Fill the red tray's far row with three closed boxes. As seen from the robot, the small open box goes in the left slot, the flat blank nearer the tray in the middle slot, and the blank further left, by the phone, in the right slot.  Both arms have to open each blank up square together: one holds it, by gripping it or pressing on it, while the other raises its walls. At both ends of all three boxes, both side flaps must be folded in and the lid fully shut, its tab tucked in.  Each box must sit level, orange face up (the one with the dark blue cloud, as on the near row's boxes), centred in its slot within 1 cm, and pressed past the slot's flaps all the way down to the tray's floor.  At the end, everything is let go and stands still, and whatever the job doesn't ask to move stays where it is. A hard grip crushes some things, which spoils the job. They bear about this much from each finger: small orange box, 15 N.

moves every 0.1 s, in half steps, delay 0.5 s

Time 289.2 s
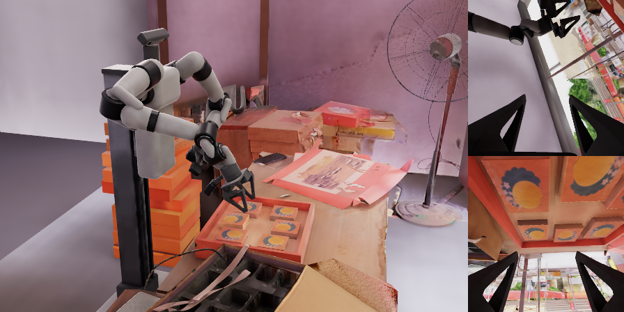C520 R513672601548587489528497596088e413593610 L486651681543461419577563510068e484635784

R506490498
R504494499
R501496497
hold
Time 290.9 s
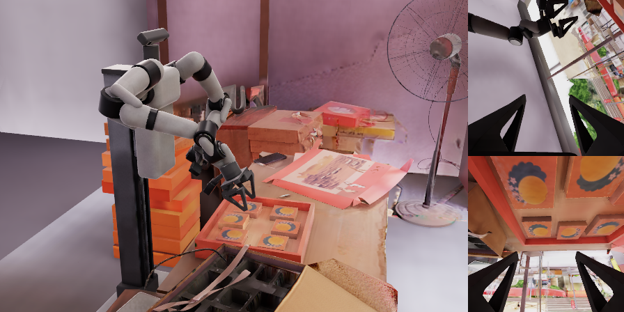C520 R513670599549586486529499596088e412592610 L486651681543461419577563510068e484635784

done
